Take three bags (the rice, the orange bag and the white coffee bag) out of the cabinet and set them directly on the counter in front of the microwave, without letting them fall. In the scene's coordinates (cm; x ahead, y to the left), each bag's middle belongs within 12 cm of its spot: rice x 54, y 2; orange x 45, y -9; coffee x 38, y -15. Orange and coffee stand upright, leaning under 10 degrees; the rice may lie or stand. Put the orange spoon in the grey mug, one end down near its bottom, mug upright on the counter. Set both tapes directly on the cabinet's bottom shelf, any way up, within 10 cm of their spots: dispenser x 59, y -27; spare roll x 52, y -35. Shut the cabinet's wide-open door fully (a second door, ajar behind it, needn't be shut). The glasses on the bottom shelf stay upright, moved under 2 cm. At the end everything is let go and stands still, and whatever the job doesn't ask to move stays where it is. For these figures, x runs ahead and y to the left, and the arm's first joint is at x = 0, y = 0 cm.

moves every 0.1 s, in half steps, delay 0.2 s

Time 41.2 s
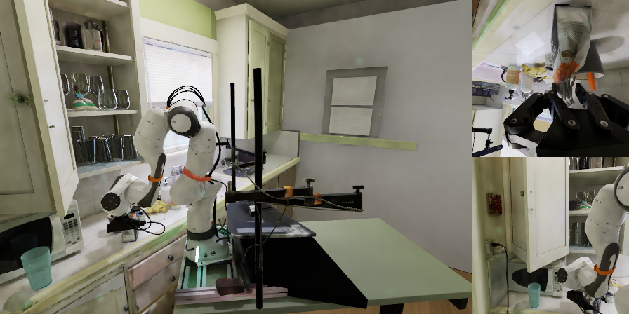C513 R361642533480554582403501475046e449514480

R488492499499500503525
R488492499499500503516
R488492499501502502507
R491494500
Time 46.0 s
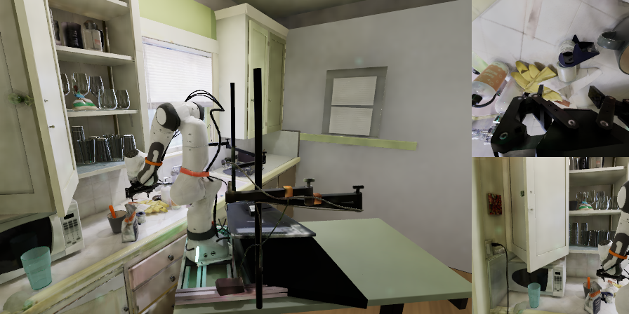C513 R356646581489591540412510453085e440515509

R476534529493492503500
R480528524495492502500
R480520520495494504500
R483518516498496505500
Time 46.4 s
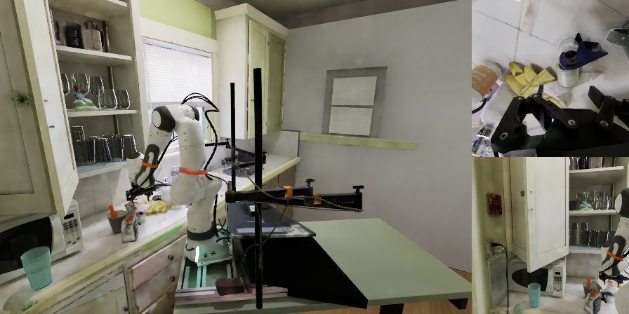C513 R354653585489593534414509449085e433518516

R484516514498496505500
R485516511498498505500
R485516511501498506500
R484510509501498506500
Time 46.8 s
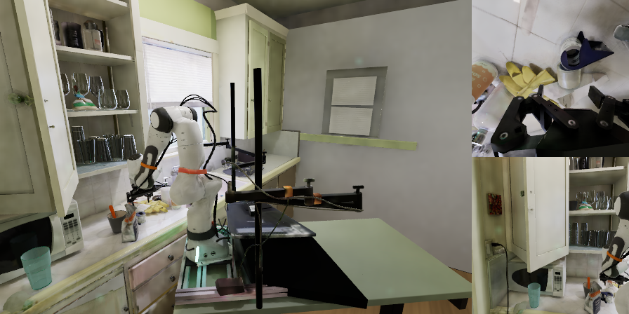C513 R354657587489594532415508448085e431519519

R486506508501498506500
R488500508502498505500
R490496507502498505500
R492496506502498505500
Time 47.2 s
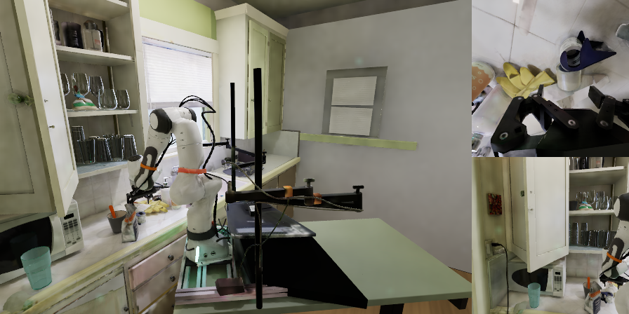C513 R353659587489594532415508448085e429520521

R492496506502498505500
R494496507
R498498505
hold
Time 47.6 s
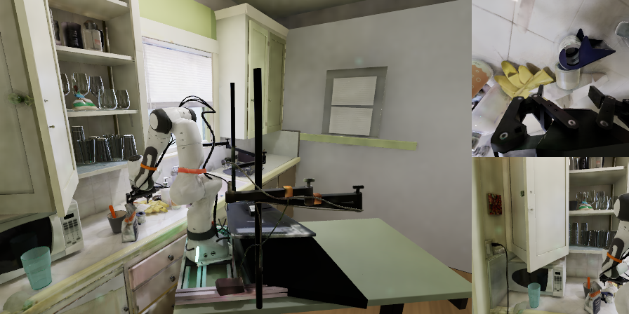C513 R352658588488594532415507447085e429520521

hold
hold
hold
R499508498
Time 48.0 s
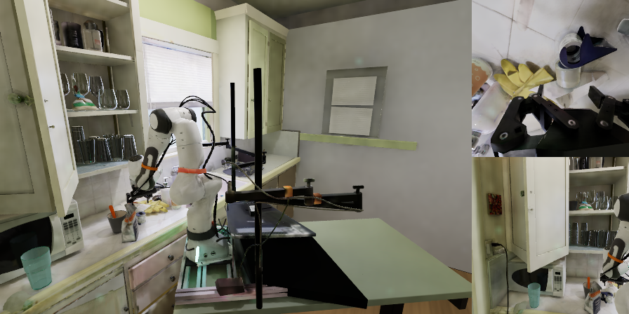C513 R352658588487594532416506447085e429521521

R499516498
R498530501498500501500
R496540502
R493546503496500502500
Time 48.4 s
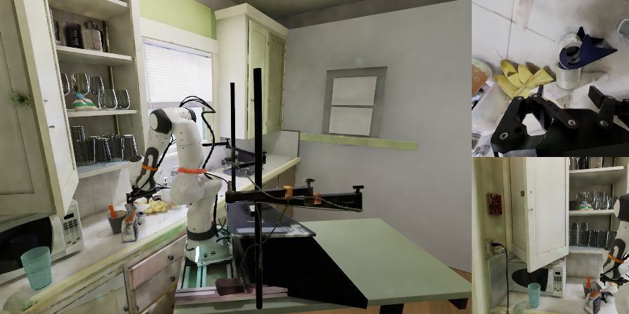C513 R352659588486594533415506447085e428521522

R488546503
R488534503
R488530503
R488524503
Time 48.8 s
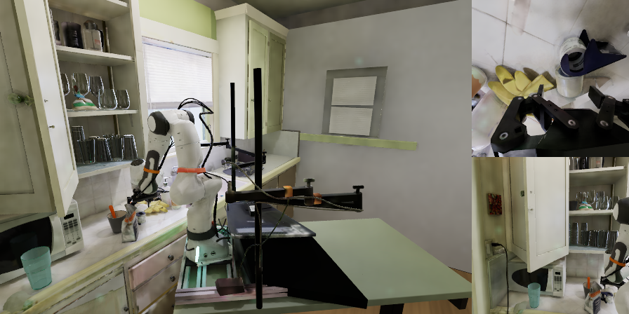C513 R352665589486594531415504447085e425524525

R490520502
R490520502
R491518504
R491516504
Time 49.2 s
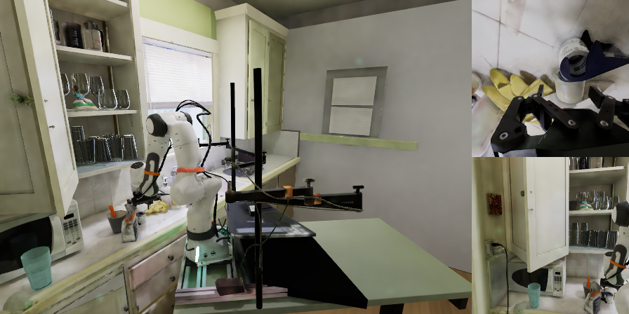C513 R351669589486594531415504447085e422526528

R493514503
R492514501
R494510501
R494506501
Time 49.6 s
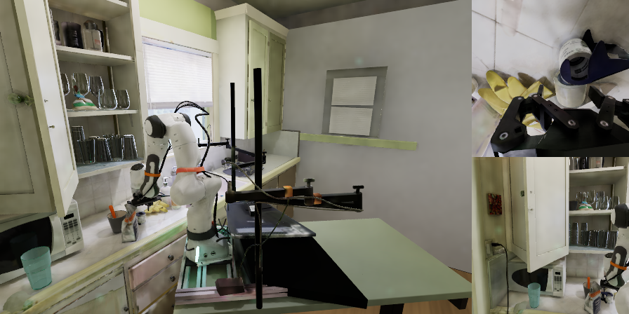C513 R351672589486594531415504447085e421528529

R494500501
R494498501
R494498501
R496498500
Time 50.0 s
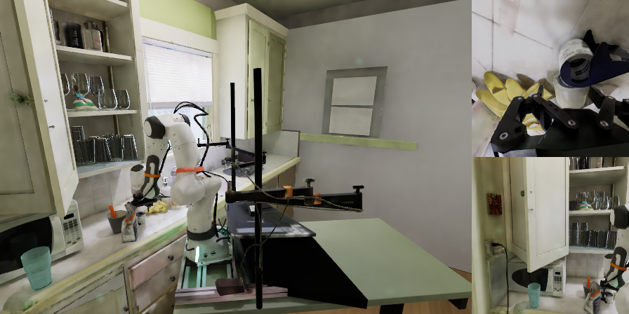C513 R351673589486594530415504447085e419528529

hold
hold
hold
hold
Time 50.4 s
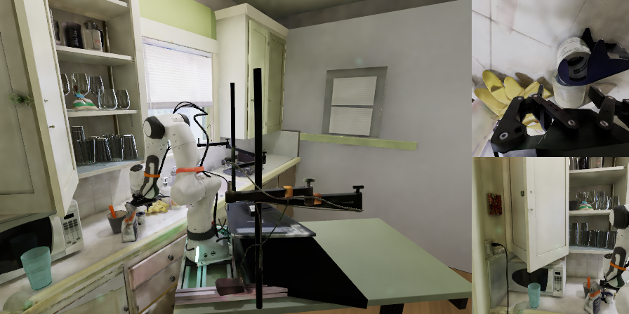C513 R350673589485594531415504447085e419528529

R502506499500500500460
R502510499500500500460
R500508500500500500460
R499506498500500500460
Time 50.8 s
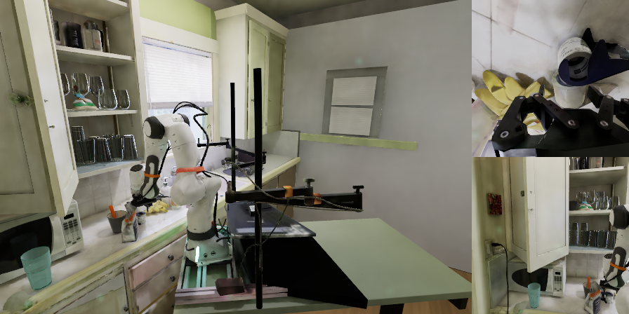C513 R350673590486594531415504447076e419528529

R498492501500498500460
R498482501500498500460
R498474501500498500460
R501466502500498500460
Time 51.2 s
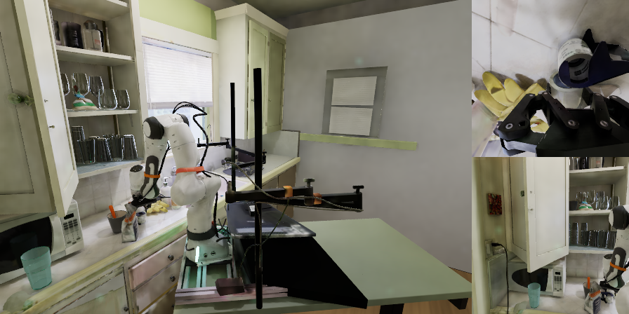C513 R350674590486594531415505447059e419529529

R503460501
R506454499
R510450498
R514448496
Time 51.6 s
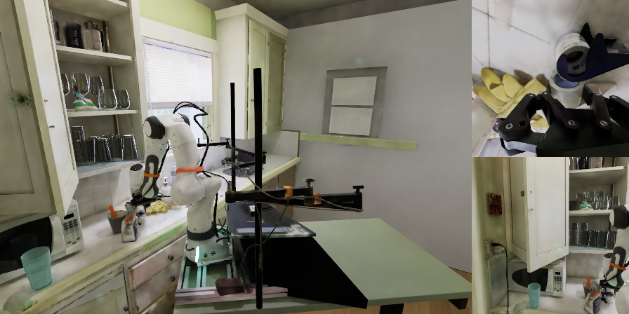C513 R349672590484594531415503447059e420528529

R516446493
R520444491
R522442486
R525438482498500496490
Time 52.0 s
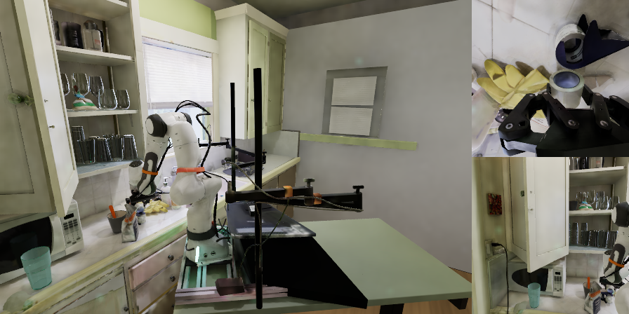C513 R347666592484593532415503447059e423526528

R528436474499500498490
R532434468
R537430455502502499490
R543426444503504501490
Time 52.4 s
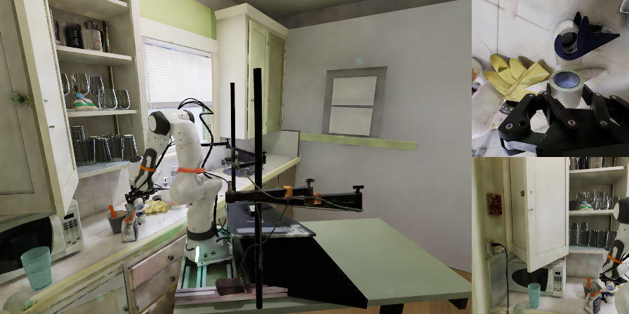C513 R347659591483593532415502448059e427523524

R550418430503506503490
R555410418504508505490
R559396406507510506490
R563386397508512507490
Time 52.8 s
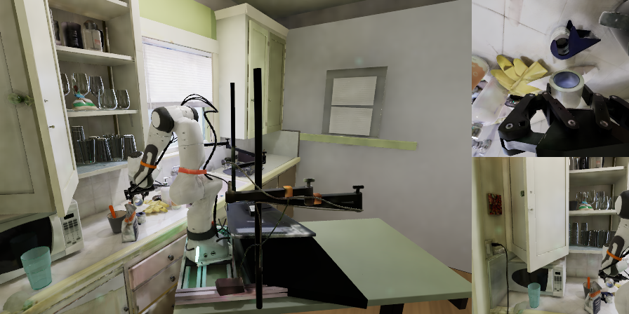C513 R349650586481592533414501449059e434518517

R562370398508512507490
R561360401508512507490
R556350414507510506490
R549346423506506504490e664512387
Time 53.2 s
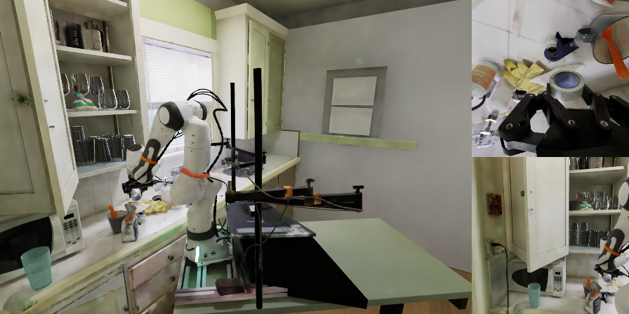C513 R352635574477590537412497453059e447513502

R540344438e650522413
R533346450
R521346464
R510346474
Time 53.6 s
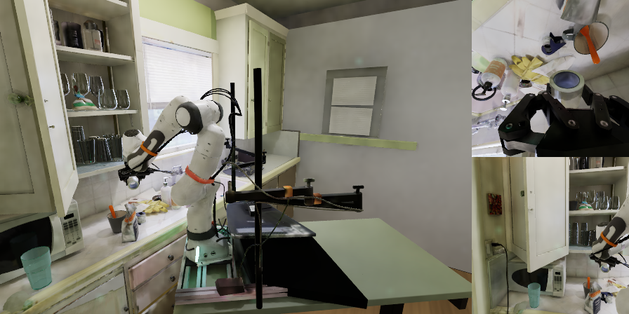C513 R355612565476588541410495457059e466513487

R497352484497498497490
R488358488494500501490
R476376495491504504490
R466392502488506508490
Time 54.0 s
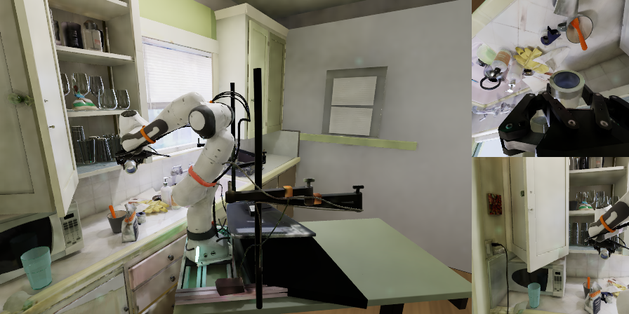C513 R354588562475587542409494458059e477515483

R456418509483512512490
R446440516481516517490
R435470522479522521490
R429490527478526525490
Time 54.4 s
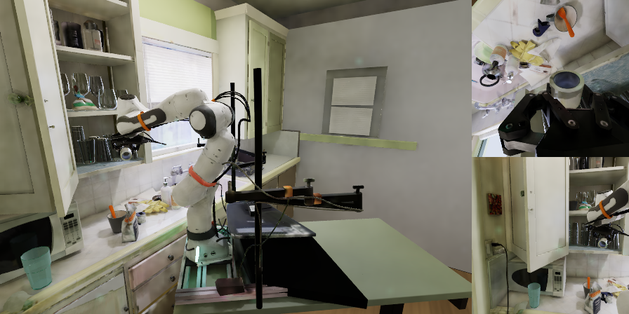C513 R350571563470586541408485464059e477515483

R423508534478528530490
R421520540478532534490
R427526542478532534490
R430526540480532533490
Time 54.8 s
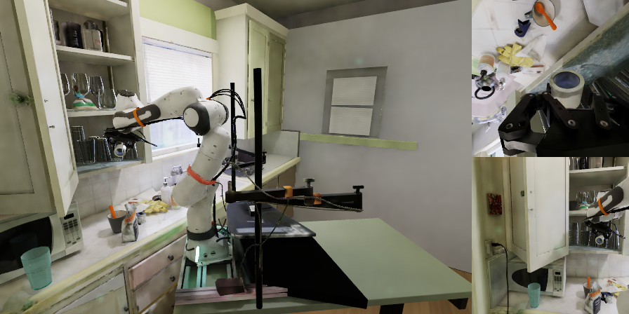C513 R340568567463586537407469478059e470513487

R435524536481528531490
R440522533484524527490
R458516523488516518490
R467518519491512515490
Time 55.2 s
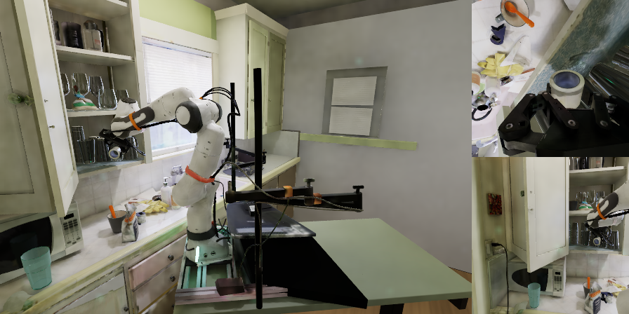C513 R330573572455582535412453497059e463512492

R473518514492510512490
R477516512493508510490
R483518510494506507490
R488518508498504505490
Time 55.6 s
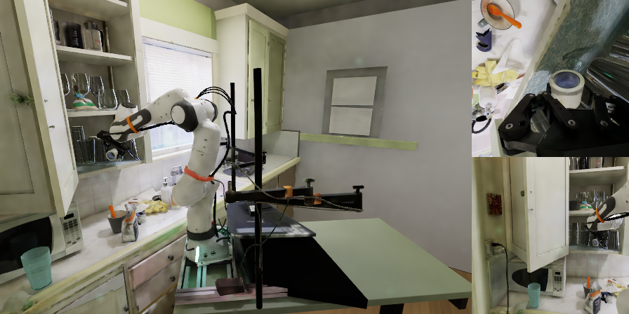C513 R325576575451580535416447505059e458512494

R489518505
R493518503
R495520502
R496520502
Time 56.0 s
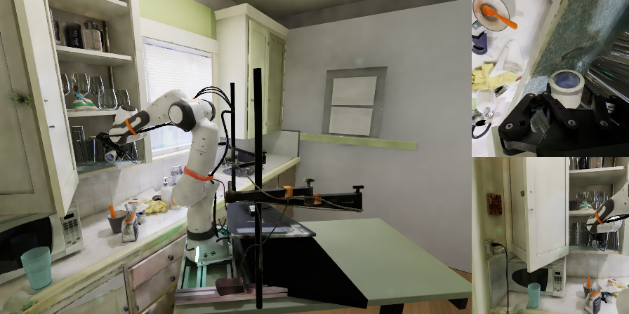C513 R323579577450579535417445507059e456512496

R500516500
R502510499
R504506498
R505504498
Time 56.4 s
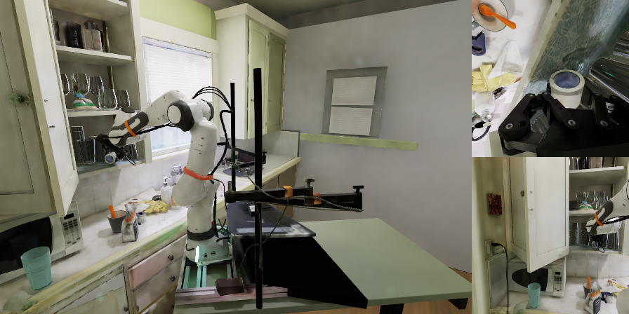C513 R322581577450579535417445507059e454512497

R505504498
R505504496
R505502496
R504502494
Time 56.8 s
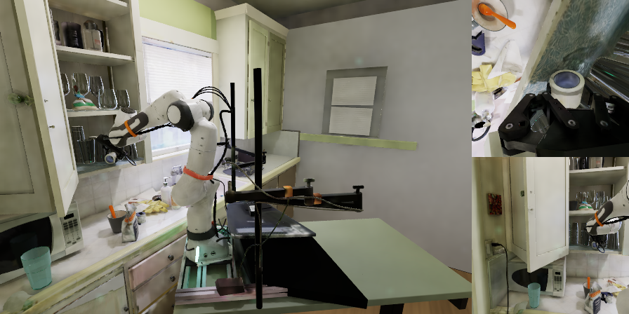C513 R322581577450579535417445507059e454512497

R504498494
R503498497
R503496497
R504496498
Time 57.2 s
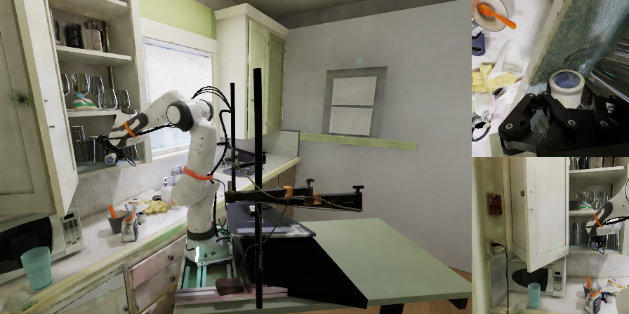C513 R322582577450579535417444507059e454512496

R504496498
R504498498
hold
hold
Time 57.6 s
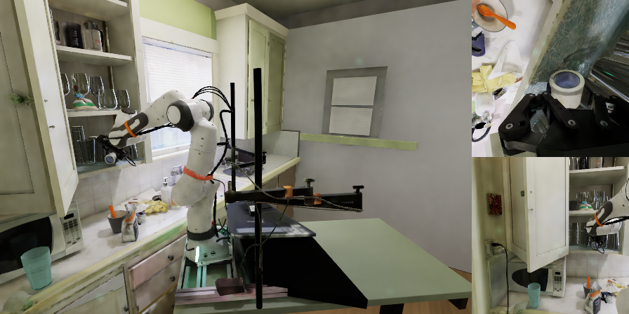C513 R322582577450579535417444508059e454512496

hold
hold
R500504500
R500508500
R500510500
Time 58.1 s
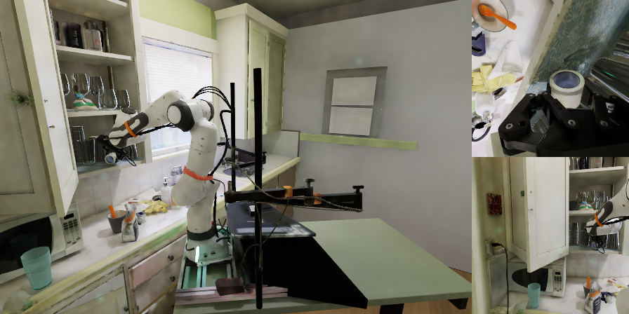C513 R322582577450579535417444507059e455512496

R498512501
R496508502
R496504502
R496504502
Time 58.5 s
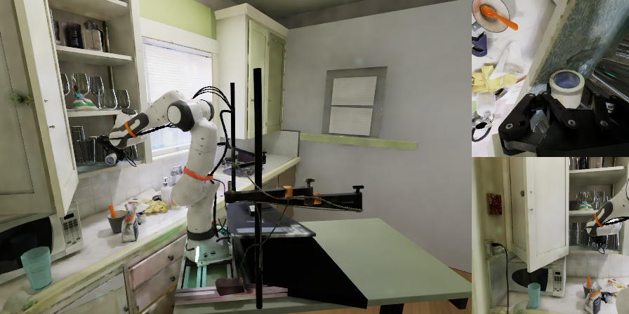C513 R323583577450579535417445507059e455512496

R496504502
R496504502
R496504502
R496504502
R497504503
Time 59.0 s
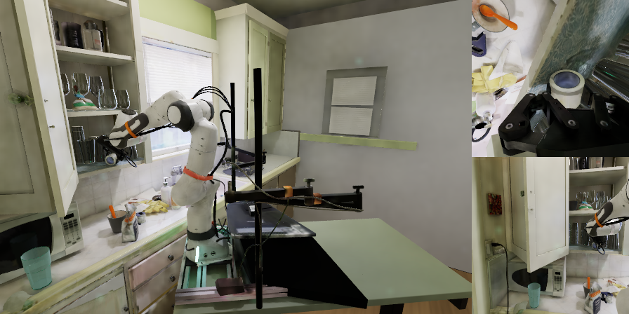C513 R323583577450579535417444507059e455512496

R497504503
R496504502
R497504503
R498504501
R498504501
R498504501497500499515
R498504501497500499515
R498504501497500499515
R498500501499500498509
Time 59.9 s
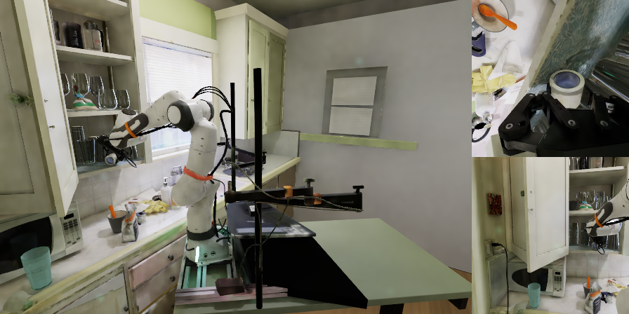C513 R323583577450579535417444507062e454512496

hold
hold
hold
hold
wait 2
